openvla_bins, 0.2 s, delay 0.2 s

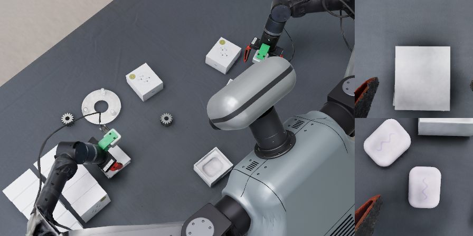R 288 -186 1550, -16 68 72, -89 -42 20, 91. L -216 121 1408, 31 12 94, 70 64 -31, 91. Camera 1390, 0 -43 -90

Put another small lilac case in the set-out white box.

128 130 133 128 128 128 186 128 128 128 128 128 128 255
